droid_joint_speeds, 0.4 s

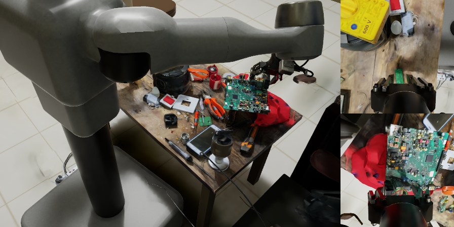R joints 27 48 -93 60 -94 38 30, 608 -262 130, 16 32 -93, -56 81 18, 74. L joints 137 58 -49 -101 -59 15 11, 382 232 44, 5 -11 -99, -100 2 -5, 33. Camera -325 -591 947, 52 44 -73, 64 -77 0

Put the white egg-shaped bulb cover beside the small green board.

[0.00, 0.00, 0.00, 0.00, 0.00, 0.00, 0.00, 0.62, -0.08, 0.49, 0.07, -0.44, 0.74, 0.36, -0.32, 0.57]
